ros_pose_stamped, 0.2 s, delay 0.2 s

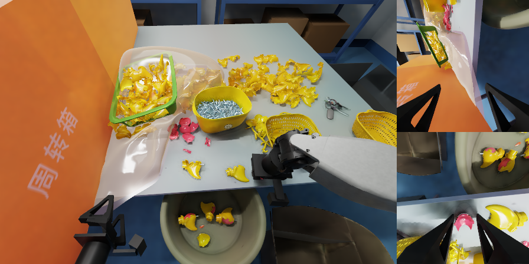R 543 -189 14, 10 0 -100, 7 100 1, 46. L 439 248 44, 92 -1 -38, -38 0 -92, 89. Camera 362 26 520, 57 -2 -82, -2 -100 1
right_pose: {position: {x: 0.5428, y: -0.1886, z: 0.0135}, orientation: {x: 0.037, y: 0.998, z: 0.001, w: 0.049}}
right_gripper: {position: 0.0455}
left_pose: {position: {x: 0.4388, y: 0.2482, z: 0.0440}, orientation: {x: -0.586, y: 0.590, z: -0.394, w: 0.391}}
left_gripper: {position: 0.0888}

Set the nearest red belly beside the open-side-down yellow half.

right_pose: {position: {x: 0.5398, y: -0.1855, z: 0.0459}, orientation: {x: 0.042, y: 0.998, z: 0.003, w: 0.037}}
right_gripper: {position: 0.0539}
left_pose: {position: {x: 0.4378, y: 0.2499, z: 0.0419}, orientation: {x: -0.586, y: 0.590, z: -0.395, w: 0.391}}
